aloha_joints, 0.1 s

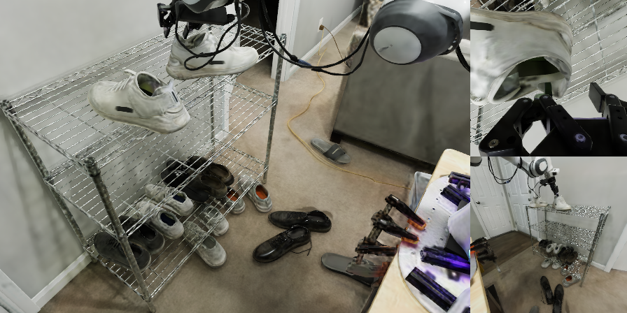R joints 21 53 -30 -58 28 138 23, 898 52 274, 52 -3 -86, 42 88 22, 52. Camera 200 664 647, 44 -58 -69, -78 -62 2
[0.365, 0.933, -0.527, -1.007, 0.492, 2.402, 0.399, 0.59]

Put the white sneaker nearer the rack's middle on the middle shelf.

[0.393, 0.677, -0.479, -1.363, 0.535, 2.545, 0.109, 0.59]
